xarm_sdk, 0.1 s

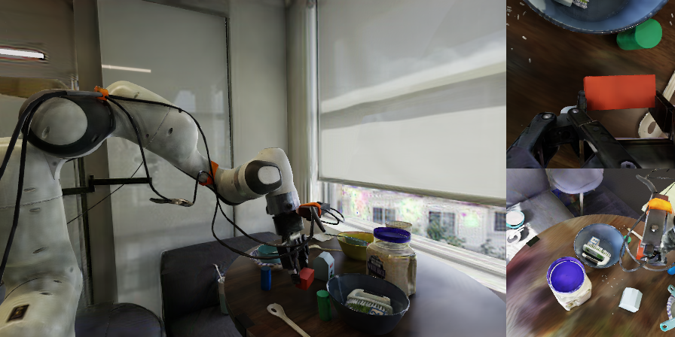R 541 -42 72, 9 -30 -95, -85 -52 8, 62. Camera 156 -548 397, 44 90 -6, 90 -44 -2
arm.set_servo_cartesian([541.4, -41.9, 71.9, 174.9, -17.5, -56.9])
arm.set_gripper_position(599)

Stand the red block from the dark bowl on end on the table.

arm.set_servo_cartesian([533.3, -39.2, 48.2, 175.2, -19.1, -50.5])
arm.set_gripper_position(213)
